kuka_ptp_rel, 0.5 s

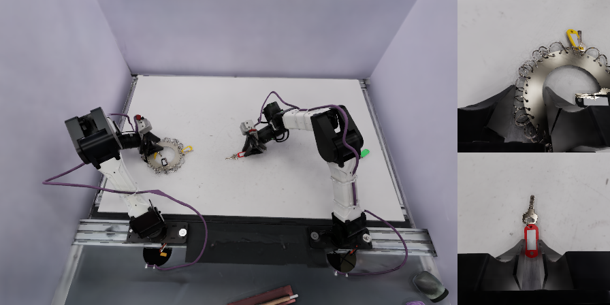R joints 27 129 82 -30 -59 -74, 328 9 19, -28 83 -49, 95 32 0, 20. L joints 32 123 70 -44 67 98, 363 368 20, 44 -80 -40, -87 -49 1, 47. Camera -186 41 880, 51 3 -86, 3 -100 -2

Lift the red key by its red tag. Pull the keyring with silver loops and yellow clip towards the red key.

R: PTP_REL {A1 0.00, A2 -0.09, A3 0.05, A4 -0.14, A5 0.00, A6 0.00}
R: GRIP(9.4)
L: PTP_REL {A1 -0.07, A2 -0.46, A3 -0.06, A4 -0.08, A5 -0.95, A6 -0.09}
L: GRIP(41.4)
